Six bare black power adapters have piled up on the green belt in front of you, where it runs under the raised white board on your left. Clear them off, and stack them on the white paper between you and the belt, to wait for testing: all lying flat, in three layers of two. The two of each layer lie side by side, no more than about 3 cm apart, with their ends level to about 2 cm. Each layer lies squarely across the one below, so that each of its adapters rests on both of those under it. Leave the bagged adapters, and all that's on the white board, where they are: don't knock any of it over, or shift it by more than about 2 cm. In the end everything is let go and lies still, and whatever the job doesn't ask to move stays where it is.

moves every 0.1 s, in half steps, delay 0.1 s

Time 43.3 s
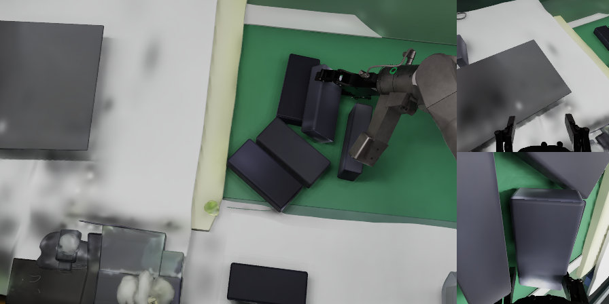C572 R547741362451578538421442517061e586667261 L403684312540558571588498452071e390683195

R504476498
R502446502
R499422506
R497416508
R499422506
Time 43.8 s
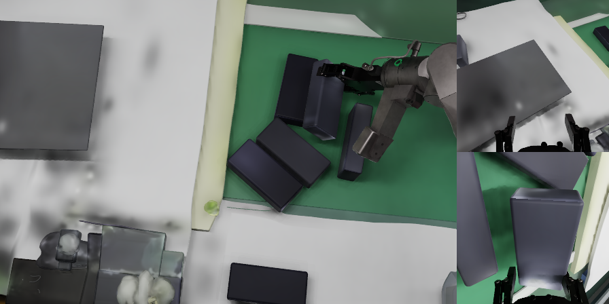C572 R547732361451579536420443518061e590665261 L403684312540558571588498452071e390683195

R500452504e520480498
R498478504e512486499
R502496502
R500496502
R500494504
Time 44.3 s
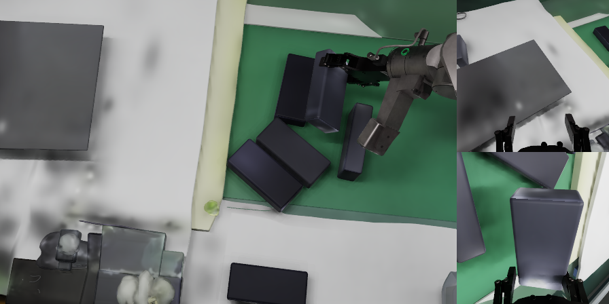C572 R547725361451579537420442517061e593662260 L403684312540558571588498452071e390683195

R500494504
R500496502
R500498502
hold
R494490480494508499490
R488482459485514495490
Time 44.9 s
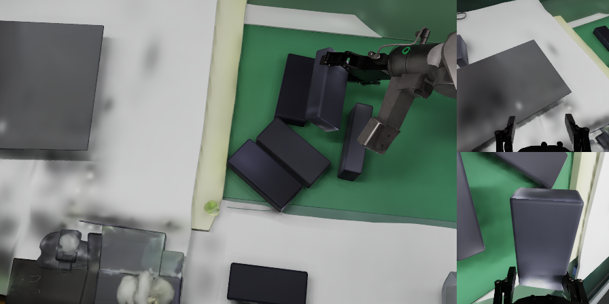C572 R547724361452579537420442519061e594662260 L403684312540558571588498452071e390683195

R477488426475520494490
R473498406469530493490
R468506397465534489490
R470512396463538487490
R471512402466540485490
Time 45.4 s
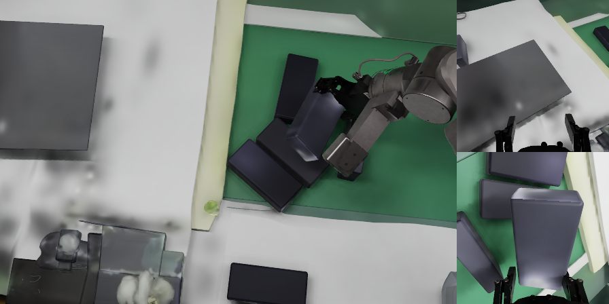C572 R542722339469592525429461559061e601663254 L403684312540558571588498452071e390683195

R473516406466540483490e503480508
R471518408468542481490e504442524
R480512416473542474490
R484512417477542472490
R482514417477542472490
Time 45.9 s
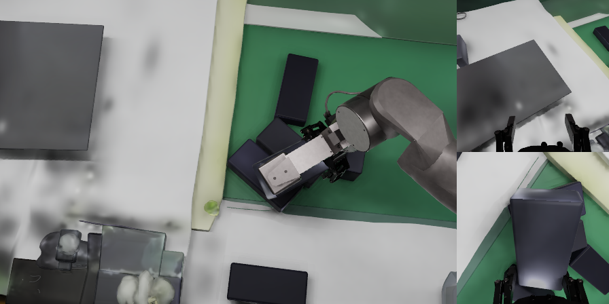C572 R536726318490599507455489589061e600656258 L403684312540558571588498452071e390683195

R480520416479542470490
R480522416483544469490
R477532406485542467490
R477540402487540467490
R481552423490530475490
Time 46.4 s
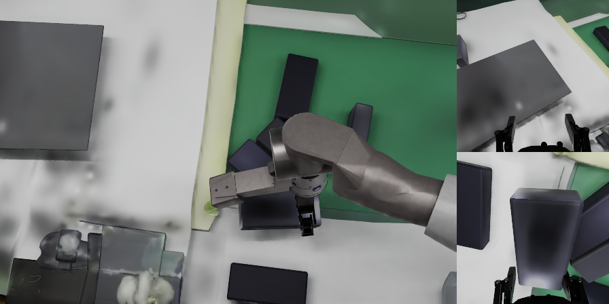C572 R531732295516598489498512599061e589645267 L403684312540558571588498452071e390683195

R485560445492520483490
R502544484501512486490e432440522
R508534499503506490490e453466514
R513522505503502492514
R506510501502500496509
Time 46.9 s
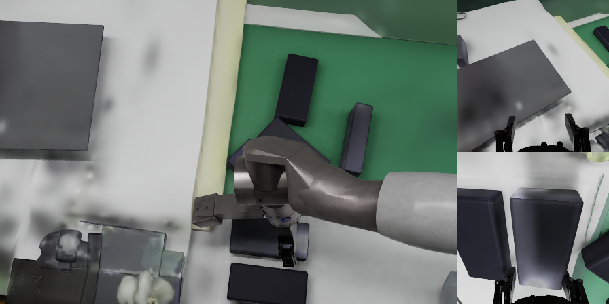C572 R528743286524595482512515598061e575638272 L403684312540558571588498452071e390683195

R500504498500500500508
R502504498e494492501
R502504496e494492501
R504502500
hold
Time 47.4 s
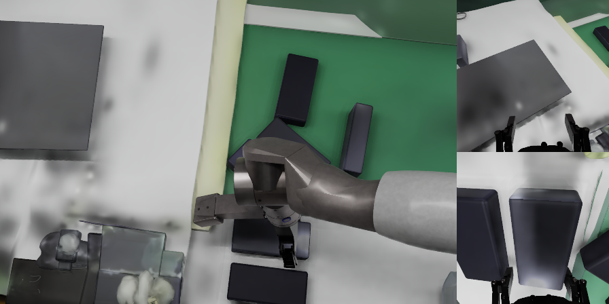C572 R528744286524595482512515598069e574637272 L403684312540558571588498452071e390683195

R500502496
R500502496
hold
hold
hold
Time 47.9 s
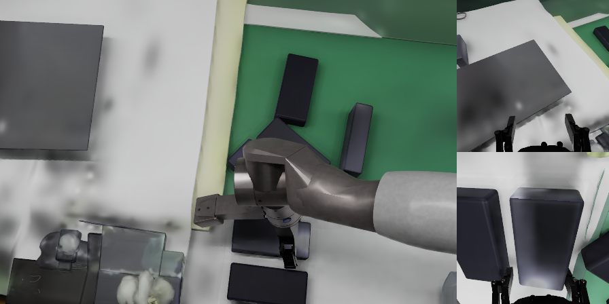C572 R528744286524595482512515598069e574637272 L403684312540558571588498452071e390683195

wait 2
R500490502
R500482502
R500472500
R500464500e492456499
R510454521499486506500e493428495
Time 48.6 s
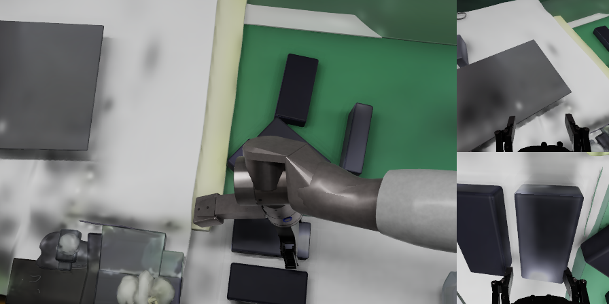C572 R528740285524595481512516598069e574633272 L403684312540558571588498452071e390683195

R526446544499470508500
R544448562501460512482
R549452570500452516482
R551458568500448516489
R549464570501448516500e550488481
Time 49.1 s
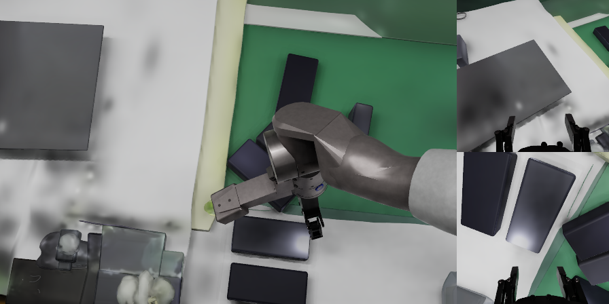C572 R536728298517598487469518593052e578618268 L403684312540558571588498452071e390683195

R548470566501448516500e553502483
R540474563502448518500
R542476562503448514500
R546476566503448512500
R549482570505448514500e531522491
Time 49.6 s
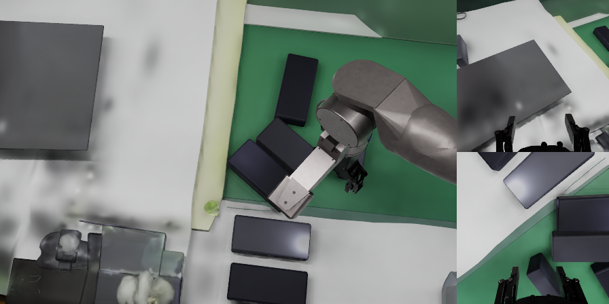C572 R546721314508600495424509564052e587617265 L403684312540558571588498452071e390683195

R549486574507448513500e531530493
R547498568505452512500
R545504568505456510500
R535520551505470508500
R521532532504482504500
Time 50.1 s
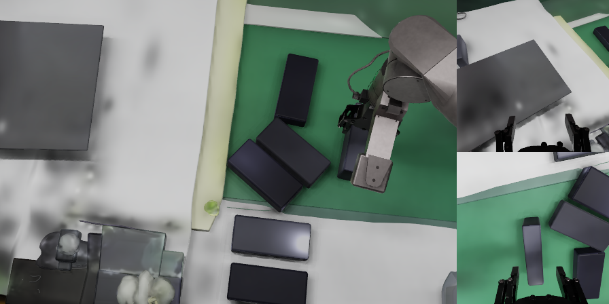C572 R557720330499600501404499528052e591622264 L403684312540558571588498452071e390683195

R507526511500490502500e504532504
R500510502e506520501
hold
hold
R504502500
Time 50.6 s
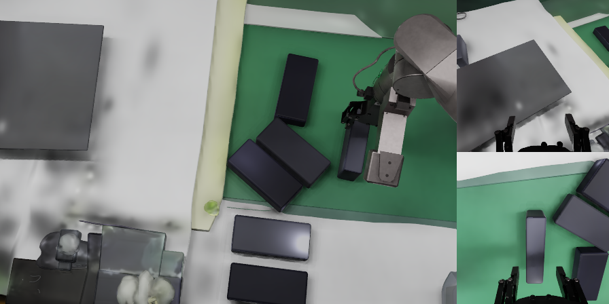C572 R558723333498600502402497522052e591627265 L403684312540558571588498452071e390683195

R504502500
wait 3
R500520502
R500538504
R496556500
R496564500502500500500
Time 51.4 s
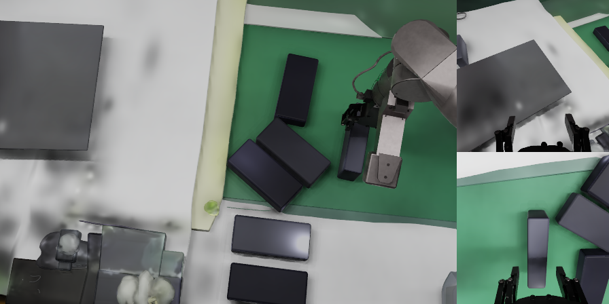C572 R559729334498600503403497522052e590631266 L403684312540558571588498452071e390683195

R496558498
R498548496
R498528498498500500460
R500512498498500500460
R498502500500500500460
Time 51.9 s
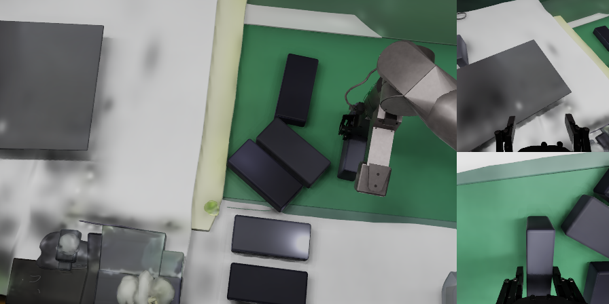C572 R558739333498600503403497522037e589636267 L403684312540558571588498452071e390683195

R500502500500500500466
R498492500500500500466
R498480498500500500466
R498460500
R501442506
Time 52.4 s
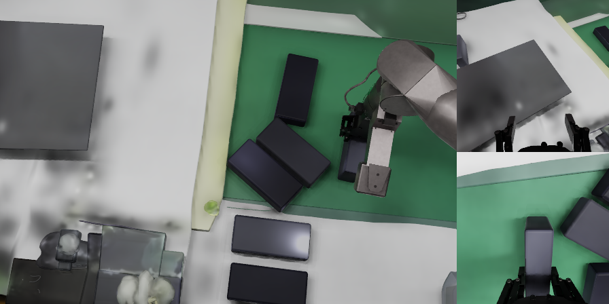C572 R558736332498600502403498522034e589635267 L403684312540558571588498452071e390683195

R501438508e517476490
R499440506e515480491
R494464505
R494482505
R496492502
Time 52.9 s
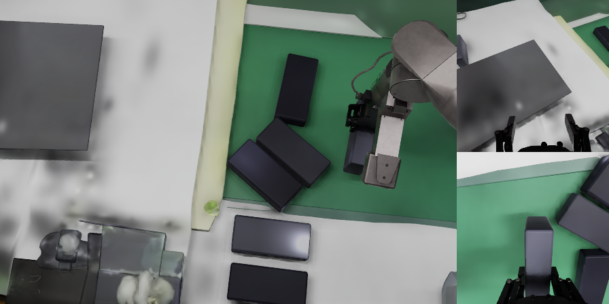C572 R558727333498600503403498522034e592631266 L403684312540558571588498452071e390683195

R498494502
R498494504
R498494504
R498494502
R498496502
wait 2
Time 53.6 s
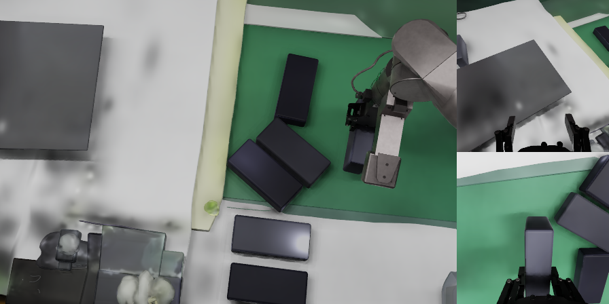C572 R558726333498600503403498522034e593630265 L403684312540558571588498452071e390683195

hold
R493488487501500506490
R486476475501498510490
R471472448502498518490
R457472428502496526490
R449478402504494538490
R444482393506494546490
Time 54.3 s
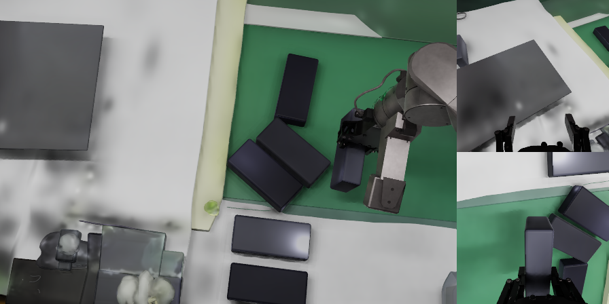C572 R550721321482598504404481520034e604628257 L403684312540558571588498452071e390683195

R441488385505492550490e593548403
R439494383505492550490e579560400
R439506381505494550490
R438512379503494550490
R445522389502496542490
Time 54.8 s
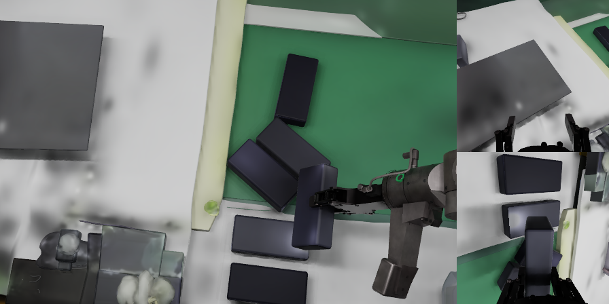C572 R535718294441580509420441510034e623637234 L403684312540558571588498452071e390683195

R450532396501498534490
R465544425498498524490
R481552450497498514490
R494544478499500506490e498526498
R497534488e496522502
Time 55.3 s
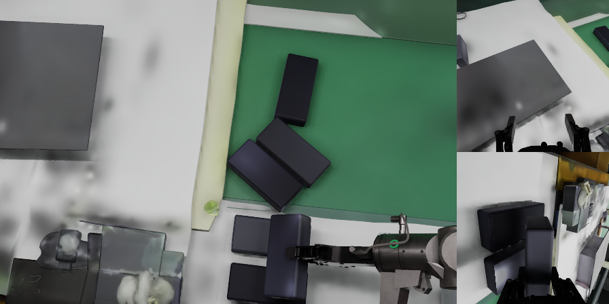C572 R526728277424565509436424506034e627645224 L403684312540558571588498452071e390683195

R497518494498500502537
R500508496498500500537
R508506495498500500531
R516510495498500500512
R522510494
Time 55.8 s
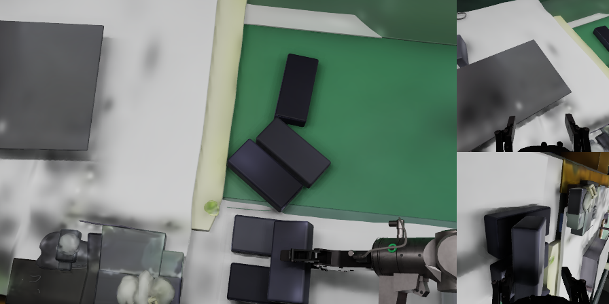C572 R527730277424564509436423506069e627647223 L403684312540558571588498452071e390683195

R524512494
R514510495
R505508493
R501506492
R501506494
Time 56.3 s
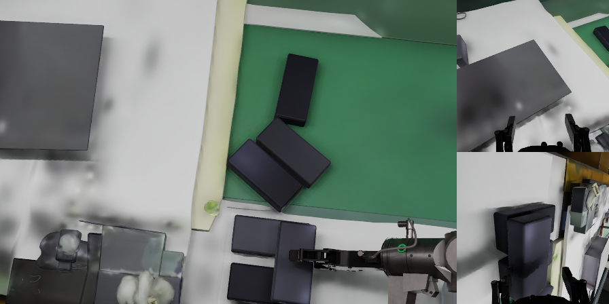C572 R530730277424564509436423506069e627647222 L403684312540558571588498452071e390683195

R501506492
R501506492
R499504494
hold
hold
hold
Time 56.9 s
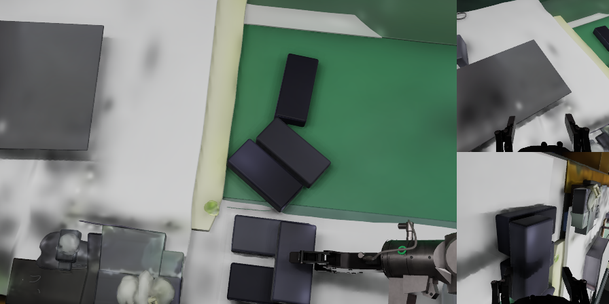C572 R530731276424564508436423507069e628646221 L403684312540558571588498452071e390683195

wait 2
R504492500
R508484499
R514472503
R516464504
R516462537503502494500
R514462567507506485500
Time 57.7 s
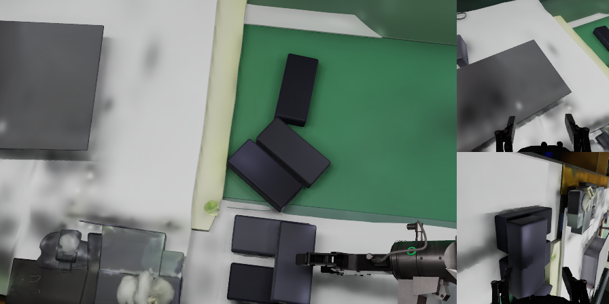C572 R533726276425566508435425509069e628645221 L403684312540558571588498452071e390683195

R508466610510508475500
R502474632511510469500
R496480647515512464500
R494486645514512460500e449500599
R492488645516514458500e435504603
